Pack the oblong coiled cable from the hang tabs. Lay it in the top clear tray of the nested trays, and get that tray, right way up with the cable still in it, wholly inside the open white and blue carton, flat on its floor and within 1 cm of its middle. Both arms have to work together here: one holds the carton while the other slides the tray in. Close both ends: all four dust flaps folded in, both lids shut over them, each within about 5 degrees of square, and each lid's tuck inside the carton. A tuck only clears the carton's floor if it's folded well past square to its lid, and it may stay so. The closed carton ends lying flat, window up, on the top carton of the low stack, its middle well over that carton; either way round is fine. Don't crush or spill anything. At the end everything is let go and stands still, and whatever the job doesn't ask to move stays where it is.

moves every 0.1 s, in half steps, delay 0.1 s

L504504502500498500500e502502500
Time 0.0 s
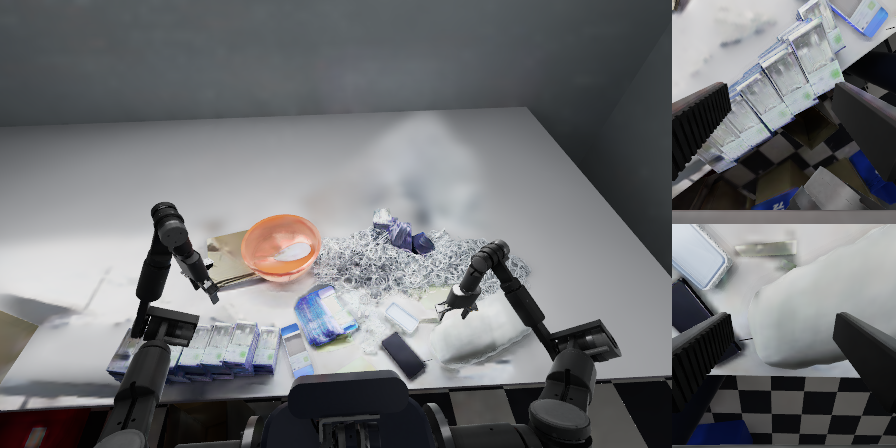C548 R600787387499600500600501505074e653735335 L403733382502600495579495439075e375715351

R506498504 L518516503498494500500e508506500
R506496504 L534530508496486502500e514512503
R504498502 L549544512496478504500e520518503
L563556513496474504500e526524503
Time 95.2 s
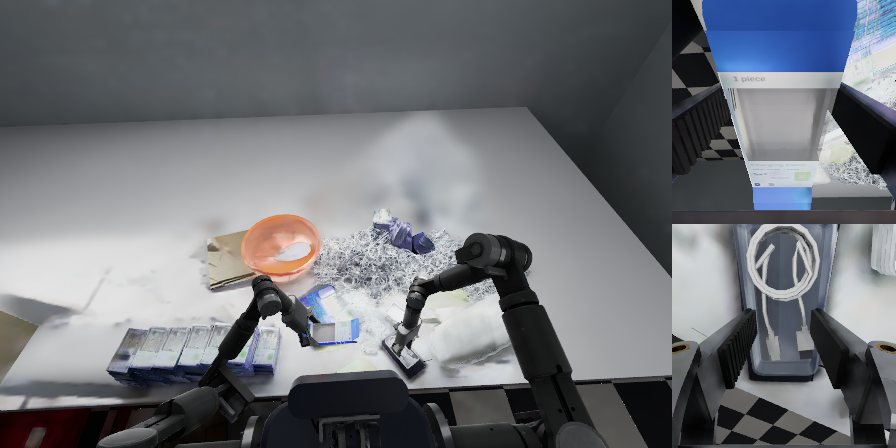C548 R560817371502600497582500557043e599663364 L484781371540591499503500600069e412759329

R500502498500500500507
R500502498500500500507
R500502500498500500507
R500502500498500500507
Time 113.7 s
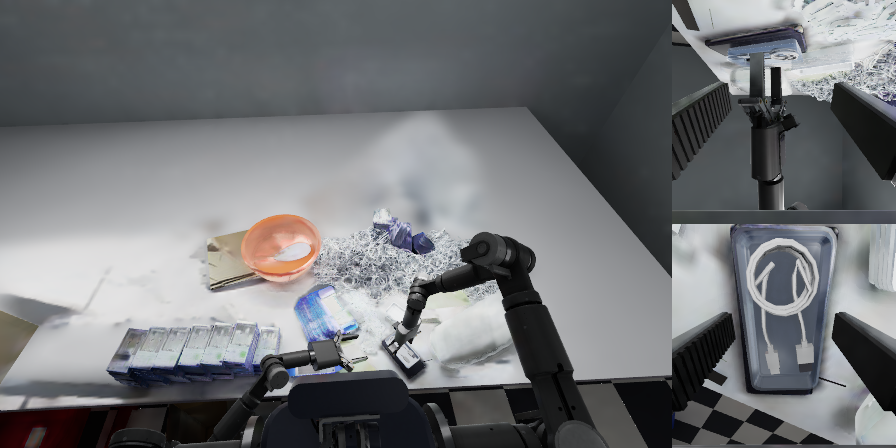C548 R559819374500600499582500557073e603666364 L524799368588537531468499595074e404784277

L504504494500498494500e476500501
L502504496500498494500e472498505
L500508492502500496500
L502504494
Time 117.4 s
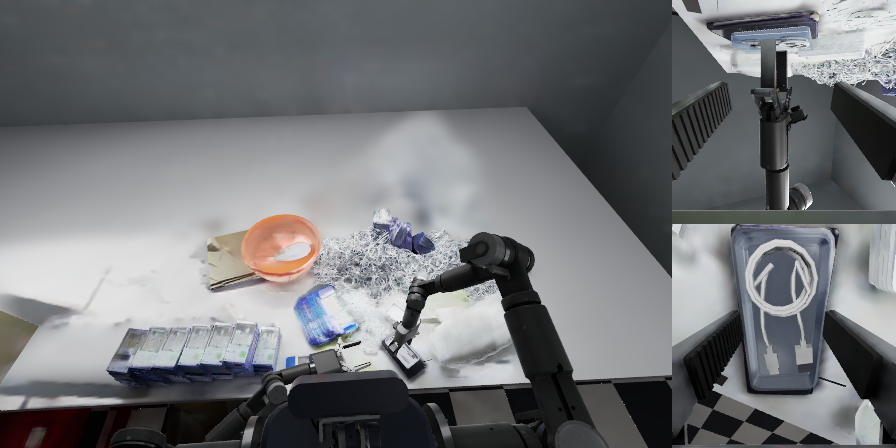C548 R559818374501600500582500557062e602665364 L526800365591523534465501594074e395784274

R500486500
R500484500
R500488502
R500496502
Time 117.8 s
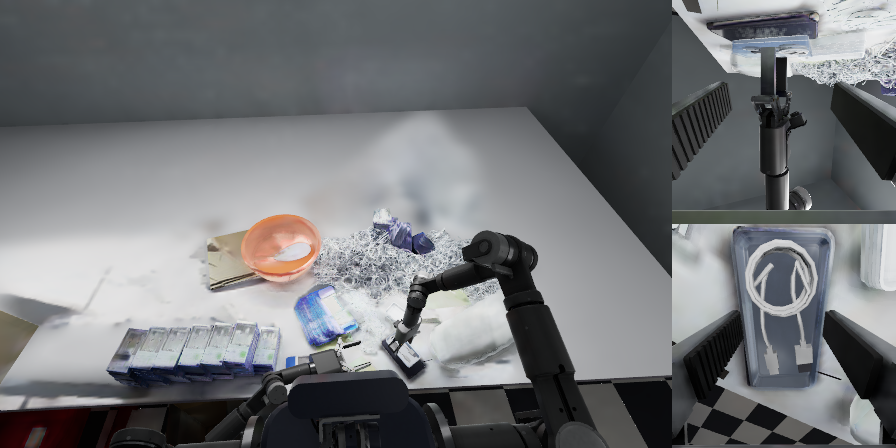C548 R559815374501600500582500557062e603663364 L526800365591523534465501594074e395784274

hold
hold
R498490500500490502500
R498480500502482504500
R498482502502486504500
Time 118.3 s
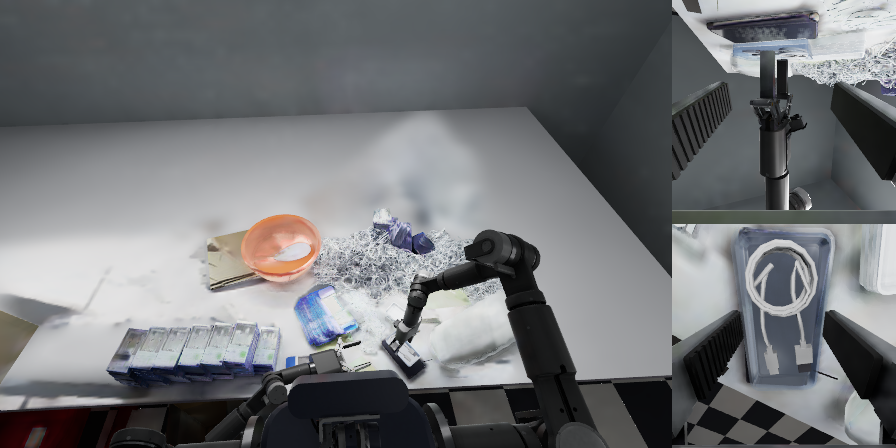C548 R559814373499600500578501563062e605662363 L526800365591523534465501594074e395784274

R496486502502480504500
R494490502502472506500
R494492500502470506500
R494494498502470506500
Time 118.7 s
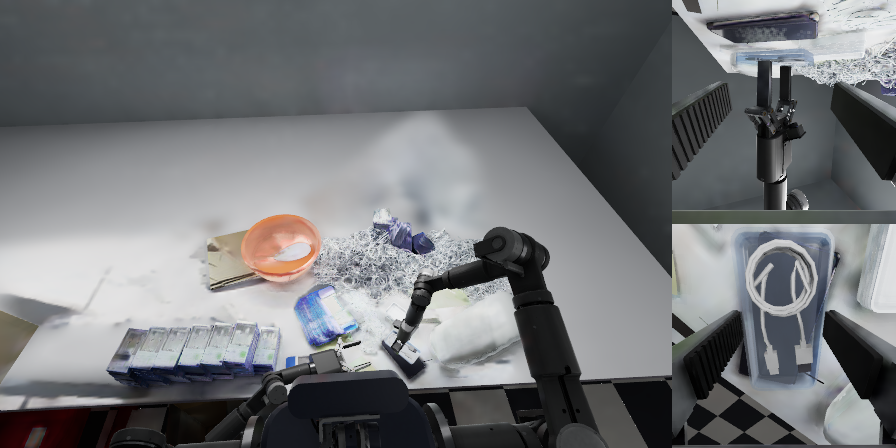C548 R558811374496600501564502577062e609661363 L526800365591523534465501594074e395784274

R494494498502470506500
R496494500502470506500
R496492500502470506500e542516498 L504500502
R496494500502470506500e542520496 L508500504
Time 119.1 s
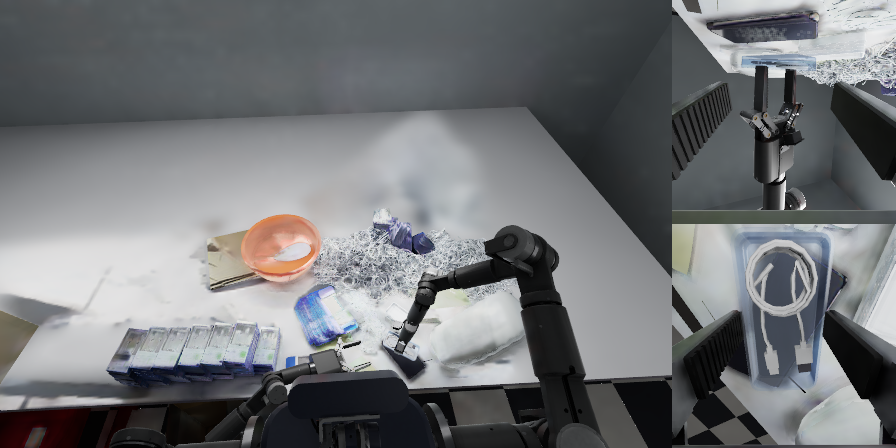C548 R557810374491600501543503590062e615663362 L526800365591524534465501594074e395784274

R494494500500470508500 L510502504e497498512
R494494500500470508500 L508504502e495498512
R494494500502470506500 L508506500
R496494500502472506500 L508506502
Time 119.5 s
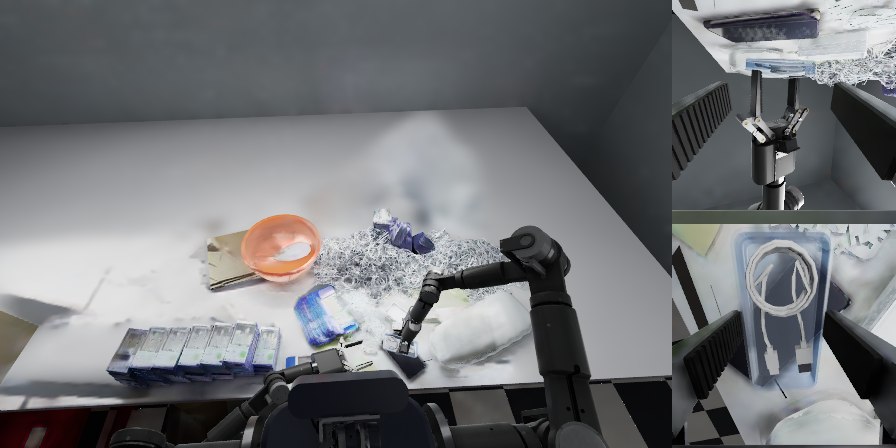C548 R555808373486599498519504598062e622666361 L528801365591524534465501594074e395783276

R496496500502484504500 L504502502
R498498500500486504500 L504500502
R496496500500480504500 L506502502
R496498502502484504500 L504502500
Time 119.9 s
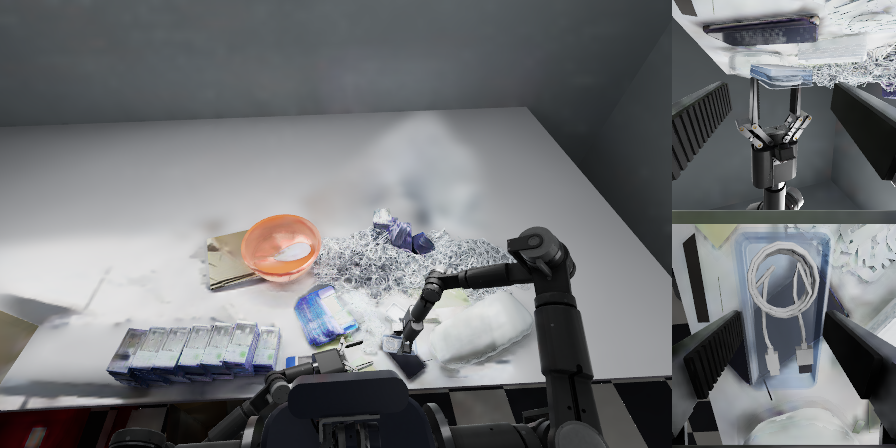C548 R555807373484599497503504600062e626668361 L529802366591524534465501594074e396783276

R498498500502482504500 L504502502
R498496498500482504500 L504502502
R496496500500486504500 L504502502
R496498502500488502500 L504502500
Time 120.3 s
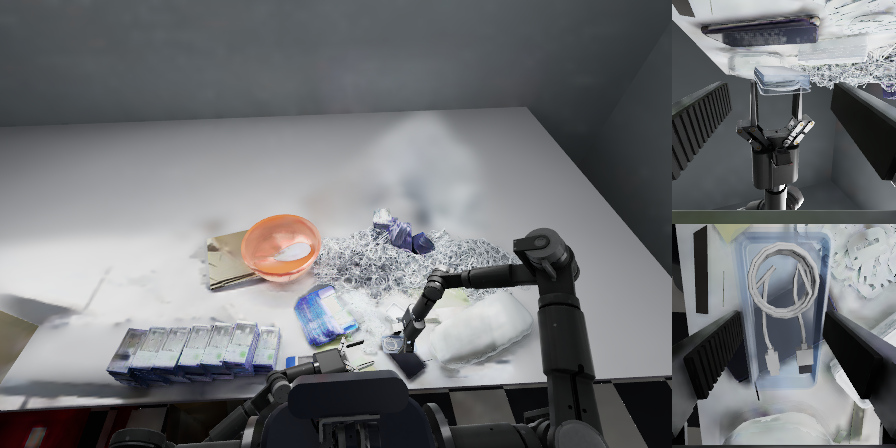C548 R554807373481598495490503599062e629670360 L530803366591524534465501594074e396783277

R498498500500486502500 L504502500
R498498500502484504500 L504502500
R498498500502484504500 L506502502
R498498500500486502500 L504502502
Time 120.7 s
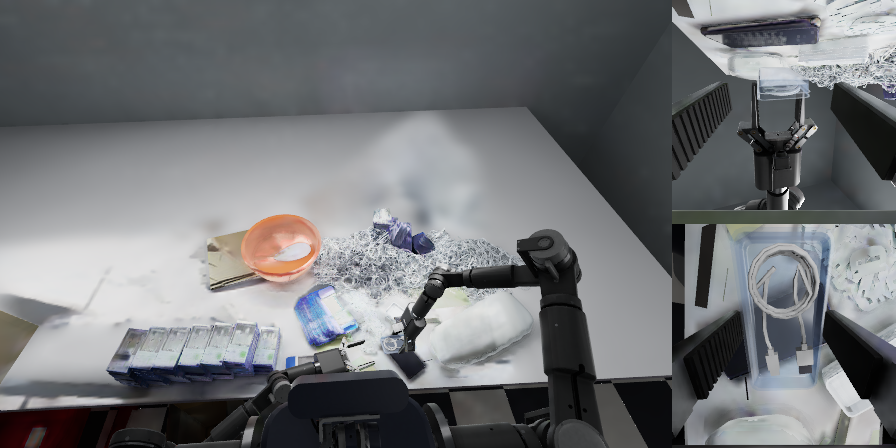C548 R554806373480598494478502597062e631672360 L530803366591524534465501594074e397783277

R496498500500486502500 L504502502
R496498500502486504500e516518497 L504502500
R498496500502484504500e518520497 L504502500
R496496498500486504500 L504502502
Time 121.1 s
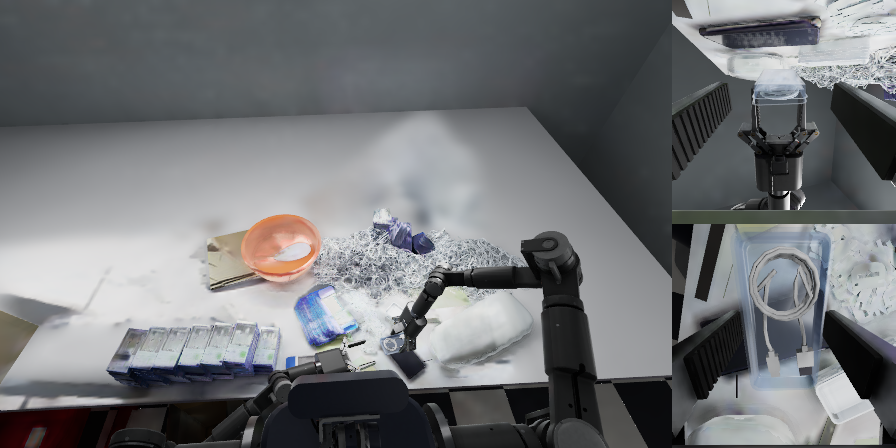C548 R553806374479597492466500594062e633674360 L531804367591524534465501594074e397783278

R496500500500494502500
hold
hold
hold
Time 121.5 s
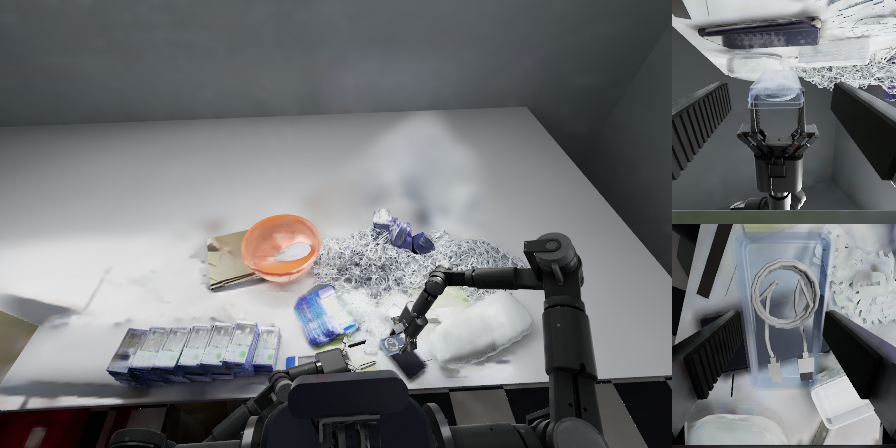C548 R553805373478597491464500593062e634675359 L531804367591524534465501594074e398783278

L510500498
L518500497
L526500501
L528500505
L522500505
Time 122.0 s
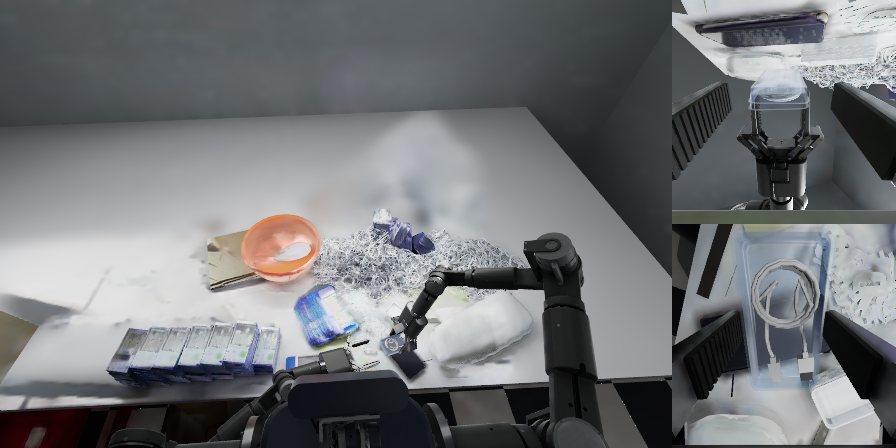C548 R553805373478597491464500593062e634675359 L536804367591524534465501594074e402784278

L522500505
L522502507
L522502507
L518502507
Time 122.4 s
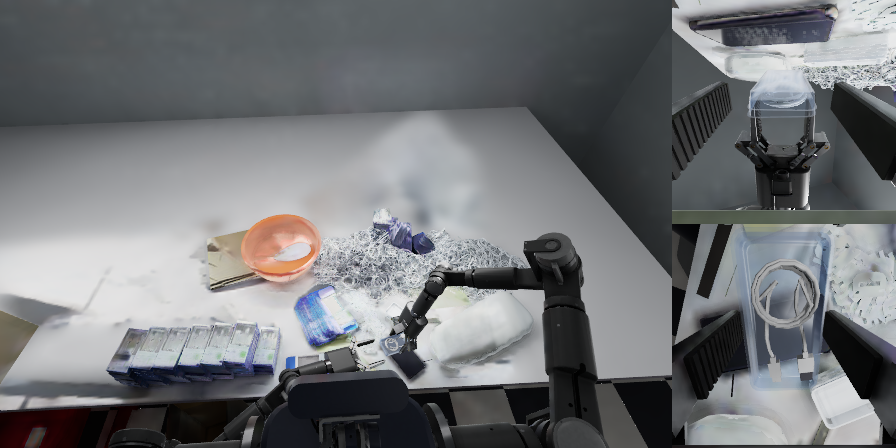C548 R553805373478597491464500593062e634675359 L540805368591524534465501594074e406784280

L514502505
L514502505
L514502505
L514502505
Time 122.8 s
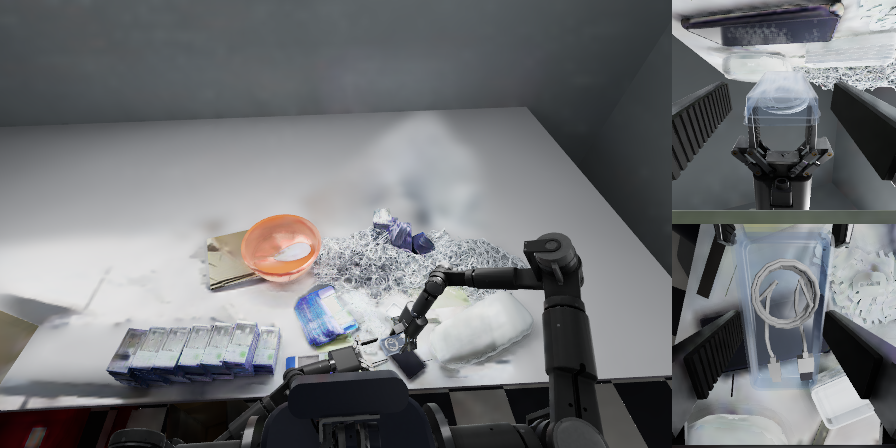C548 R553805373478597491464500593062e634675359 L543805369591524534465501594074e408783281

L512502505
L510502504
L508502504
L508500504
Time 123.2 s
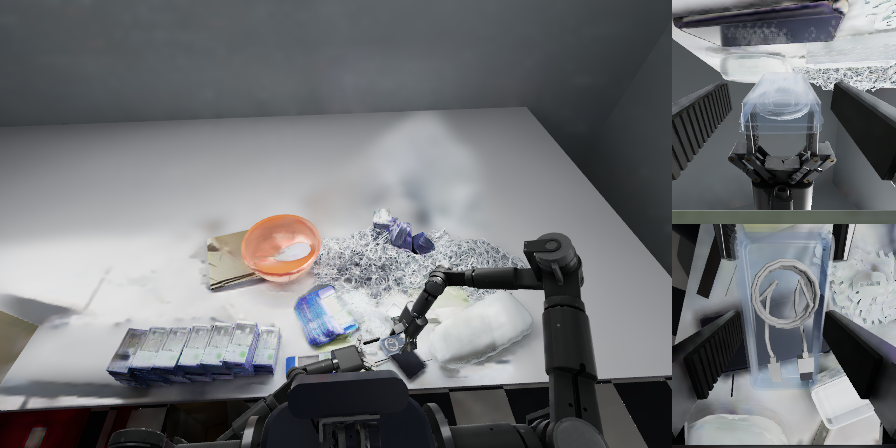C548 R553805373478597491464500593062e634675359 L545806370591524534465501594074e410783282

L508500504
L508500502
L506500500
L506502500
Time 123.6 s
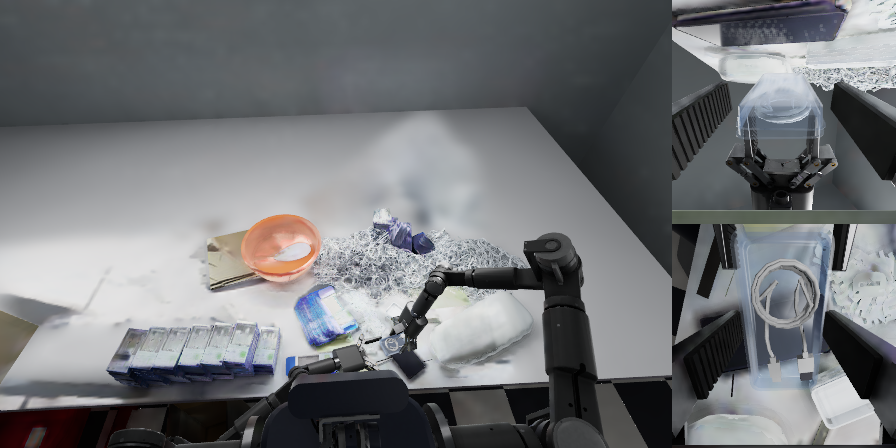C548 R553805373478597491464500593062e634675359 L546806371591524534465501594074e411783283

L504502502
L504500502
L506500502
L506500502
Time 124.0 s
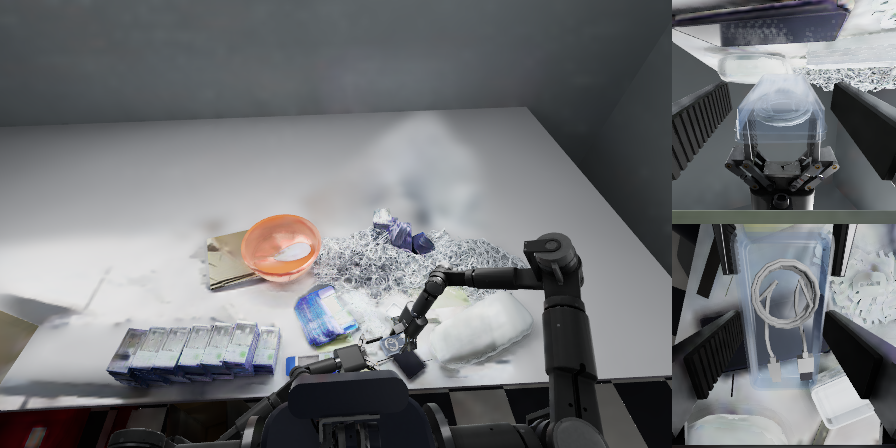C548 R553805373478597491464500593062e634675359 L547807371591524534465501594074e412783284

L504500502
L504500502
L506500502
L506502502
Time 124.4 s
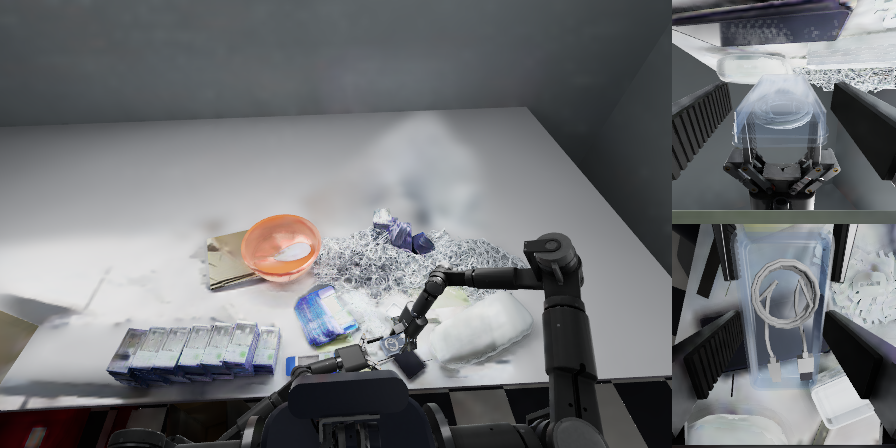C548 R553805373478597491464500593062e634675359 L548807371591524534465501594074e413783284

L504502502
L504500502
L504500500
hold
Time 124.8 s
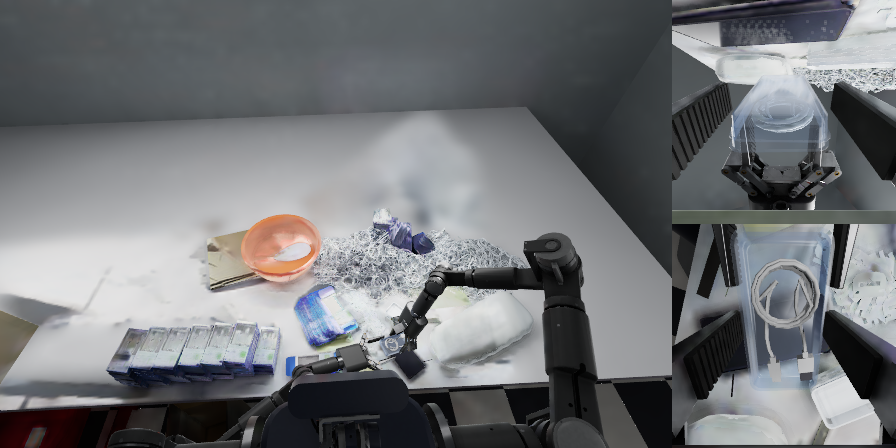C548 R553805373478597491464500593062e634675359 L549807372591524534465501594074e413782285

Le494500508
Le494500508
hold
hold
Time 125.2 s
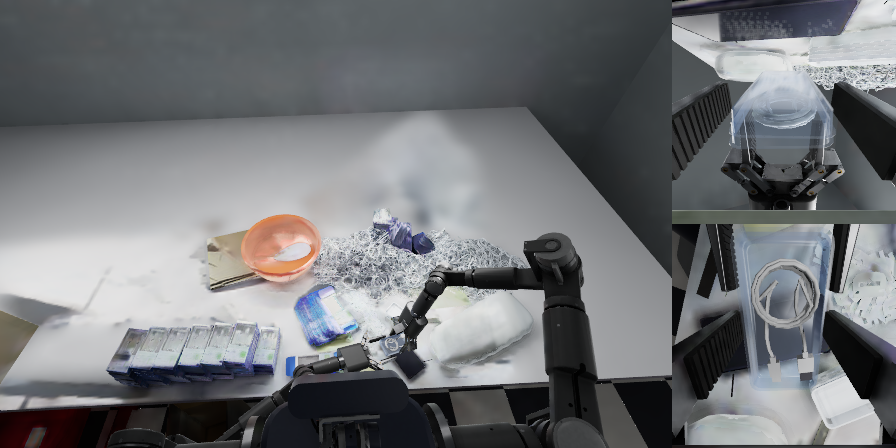C548 R553805373478597491464500593062e634675359 L550806372591523534465501594074e413782286

hold
hold
L502504502500498500500
L502506504500496500500
L504506504500496500500
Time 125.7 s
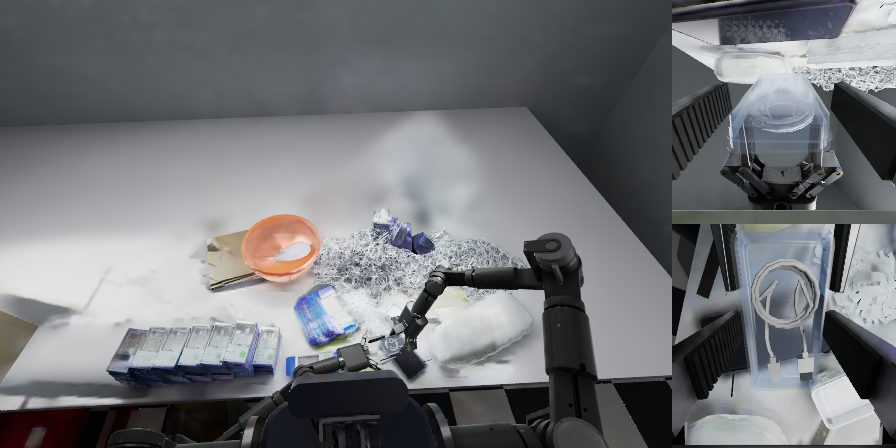C548 R553805373478597491464500593062e634675359 L549807373590524535464500593074e413782285

L504504502
L504500500
L504500500
L506500502
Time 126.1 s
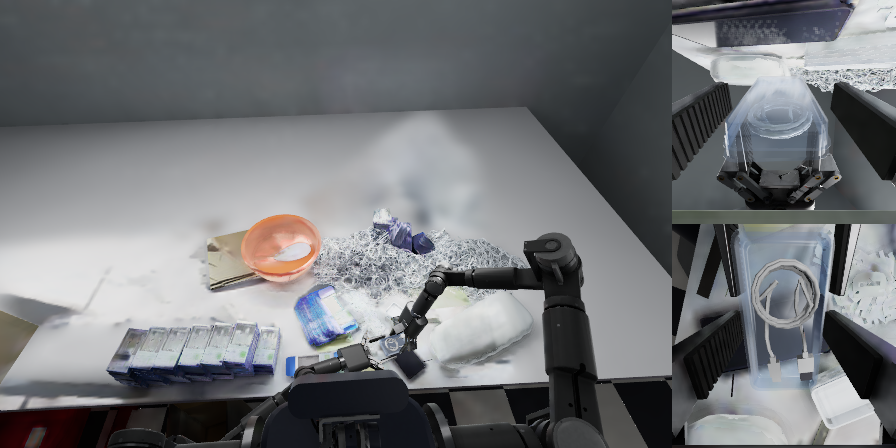C548 R553805373478597491464500593062e634675359 L550808373590524536463500593074e415782284

L506500502
L506500502
L506500500
L504500500
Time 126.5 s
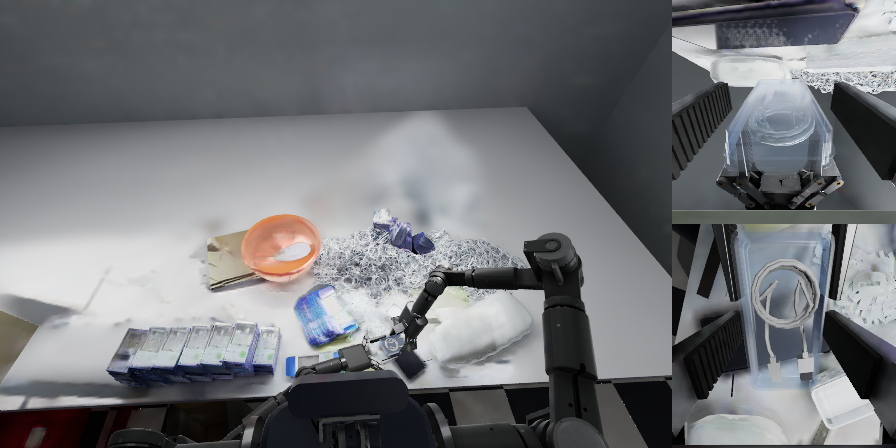C548 R553805373478597491464500593062e634675359 L551808373590524536462501593074e416782285

L504500502e493498512
L504500502e495498512
L506500502
L504502500
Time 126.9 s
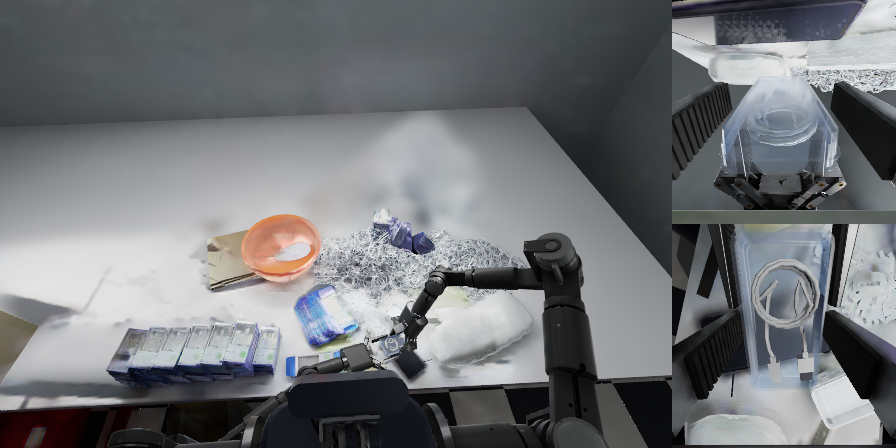C548 R553805373478597491464500593062e634675359 L552808373590524536462501593074e416782286

L504500502
L506500502
hold
hold
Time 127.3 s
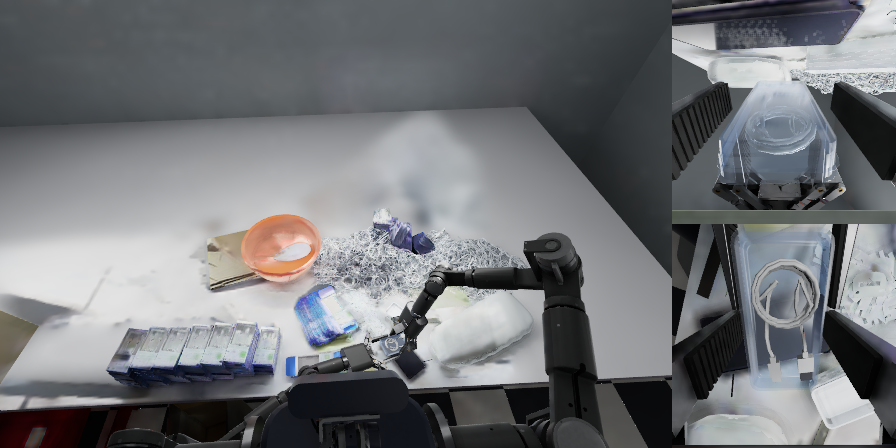C548 R553805373478597491464500593062e634675359 L553809374590524536462500593074e416782286

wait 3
L502500500502500500495
L504500500502500500495
L502500500500500500492
L500500500500500500492
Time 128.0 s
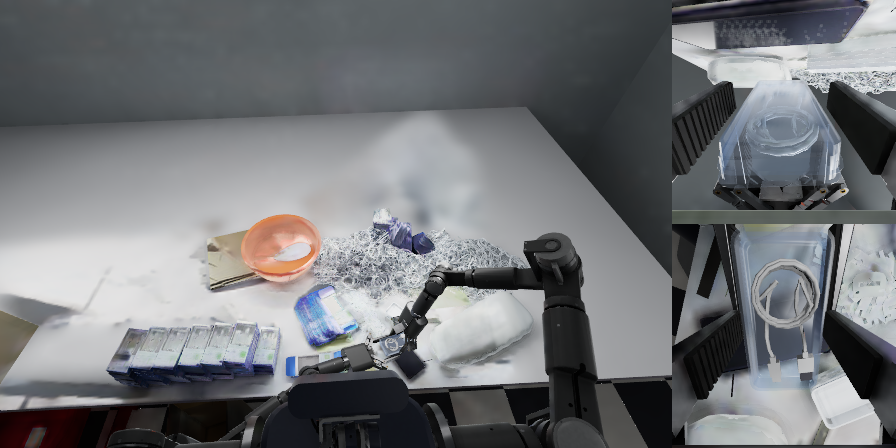C548 R553805373478597491464500593062e634675359 L553809373590524537462500593067e416782287

L500500500500500500492
L500500500500500500492
L500500500500500500492
L500500500500500500495
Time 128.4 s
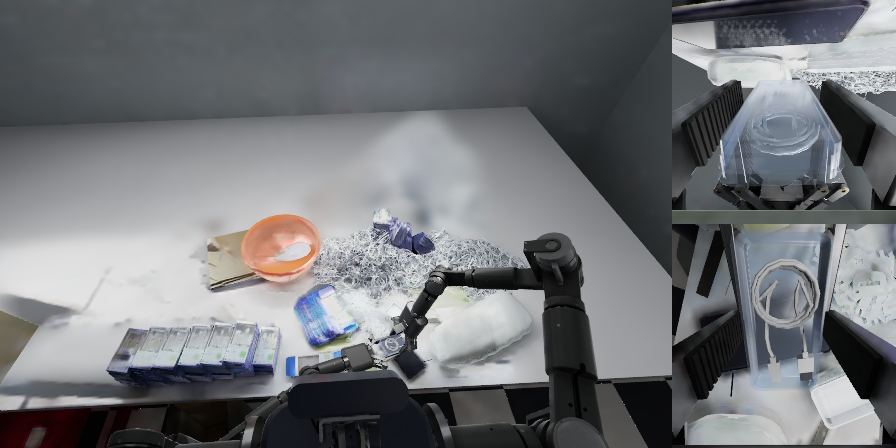C548 R553806373478597491463500593062e634675359 L553809373590524536463500593058e417782287

L500500500500500500492
L500500500500500500495
L500500500500500500495
L500500500500500500506
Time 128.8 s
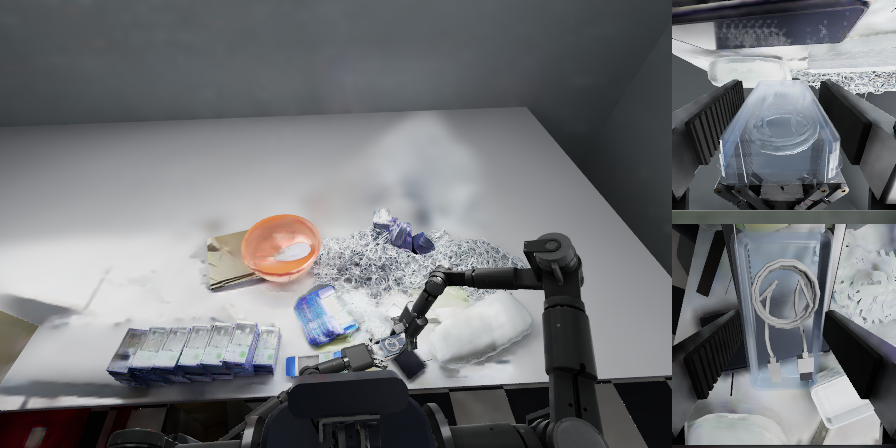C548 R553806373478597491463500593062e634675359 L553809373590524536463500593058e417782287

hold
R500498500
R502496500
R500496500
R500496500
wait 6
R502498500
R502496500
hold
hold
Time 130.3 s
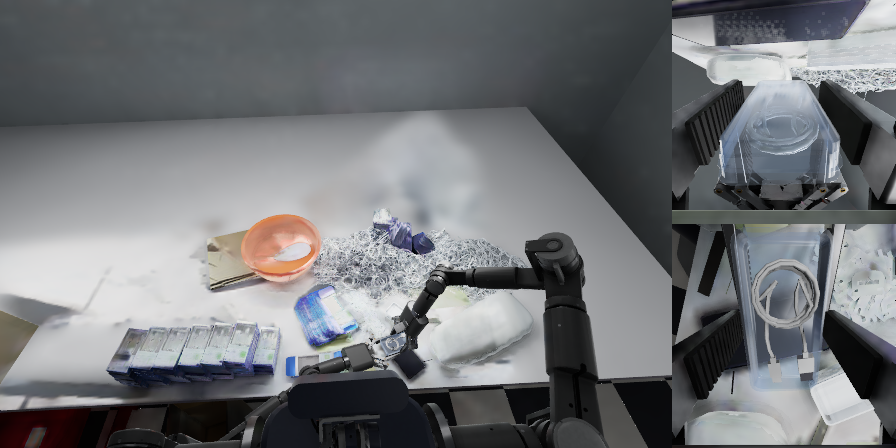C548 R553805373478597491463500593062e634675359 L554808374590523537462500593058e417782287

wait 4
R500498500
R500496500
hold
hold
hold
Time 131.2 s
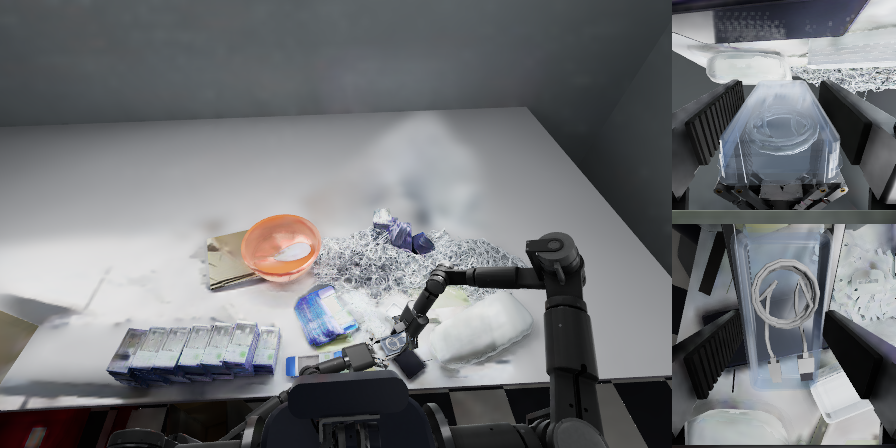C548 R553804374478597491463500593062e634674359 L554808374590523537462500593058e417782287

hold
R500500500500500500505
R500498500
R500496500
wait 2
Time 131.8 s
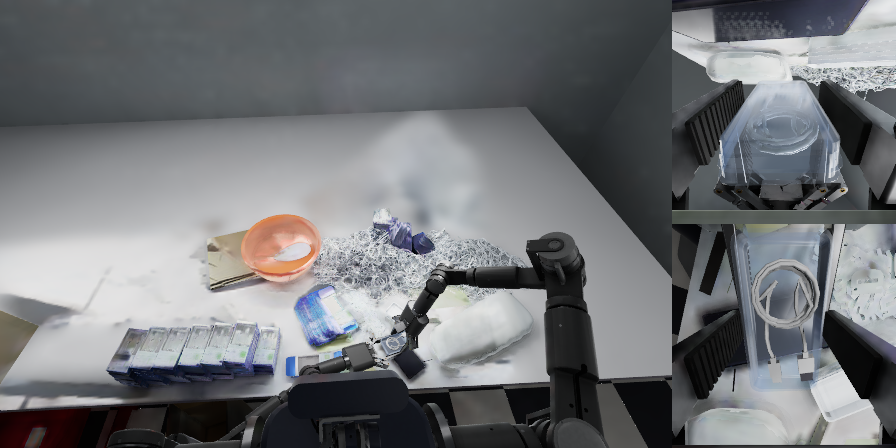C548 R554804374478597491463500593062e635674359 L554807374590523537462500593058e417782287

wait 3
R502498500
hold
R502496502
R500496500
hold
hold
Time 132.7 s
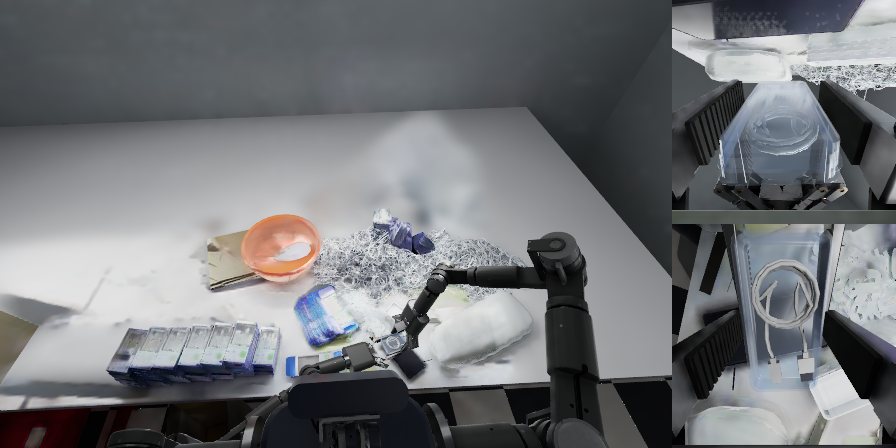C548 R554803374478597491463500593062e635674359 L554807374590522537462500593058e417782287

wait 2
R500498500
R502496500
R502496500
R500496500
R500498502500498500505
R502500502500498500505
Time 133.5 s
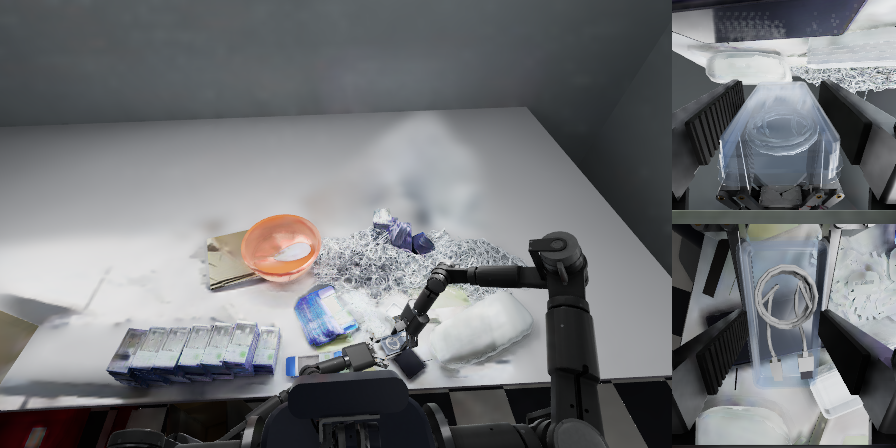C548 R553802373478597491464501593056e635673358 L554807374590523537463500593058e417782287

hold
R500500500
R500500500
hold
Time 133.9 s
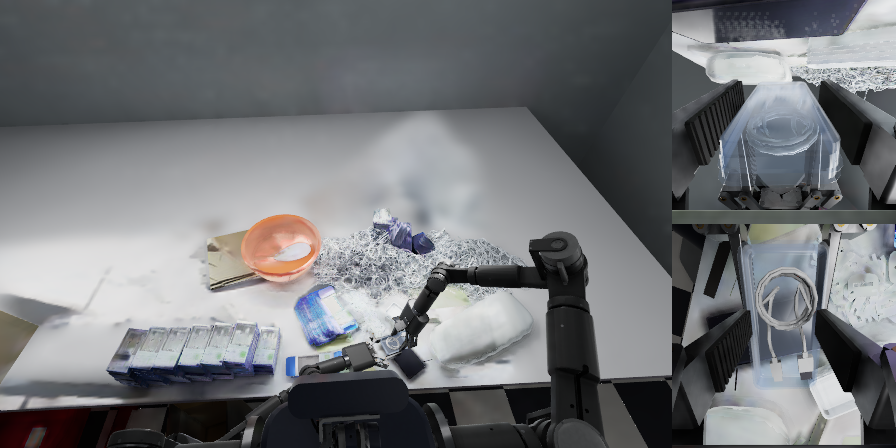C548 R553802373478597491464500593051e635673358 L554807374590523537463500593058e417782287

hold
R500500500500500500524
R500500500500500500524
R500500500500500500518
R500500500500500500505
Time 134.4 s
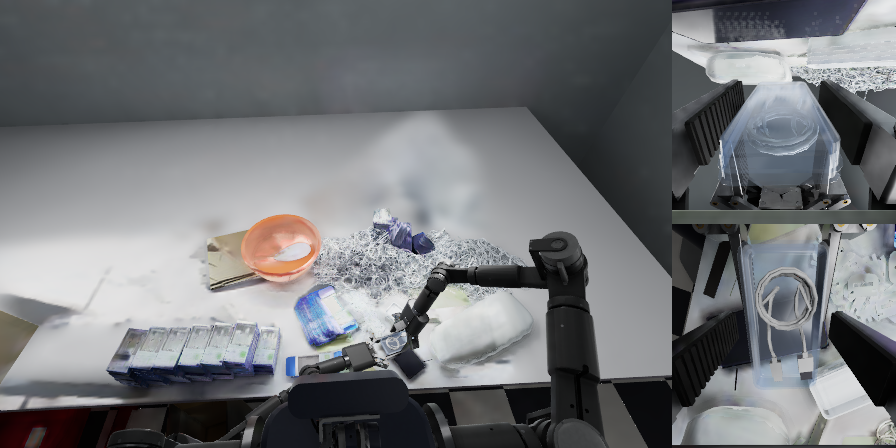C548 R553802373478597491464500593073e635673358 L554807374590523537463500593058e417782287

hold
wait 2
R504502502496500498500
R508502502492498498500
R506504502492498498500
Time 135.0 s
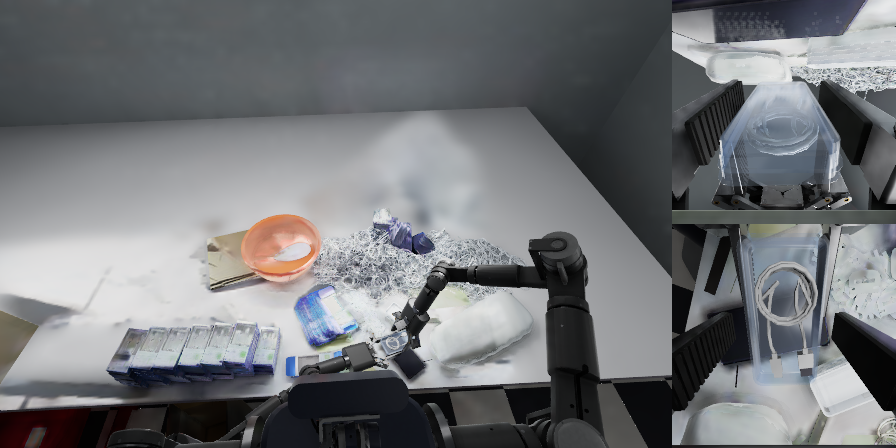C548 R554802374479597488463503593073e635674359 L554807374590523537463500593058e417782287

R506506502494500498500
R506506502494500498500
R506506502
R504506502496498500500
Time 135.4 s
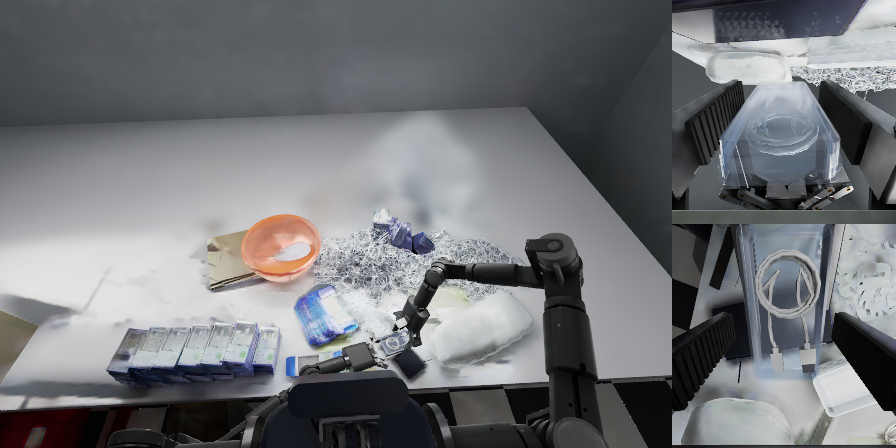C548 R556803375481597484463508592073e634676359 L554807374590523537463500593058e417782287

R502506500
R500506502
R502506500498500498500
R502506500
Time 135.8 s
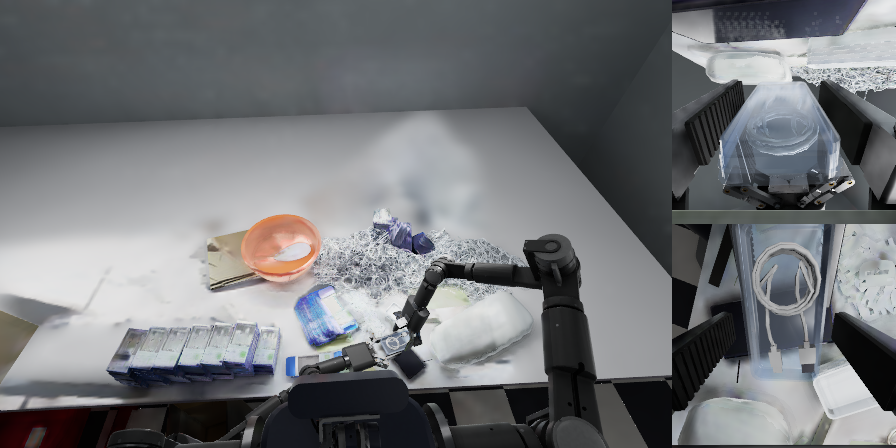C548 R556804375481597482462510592073e634678360 L554807374590523537463500593058e417782287

R500504500
R500504498
R500504500498500500500
R500504500
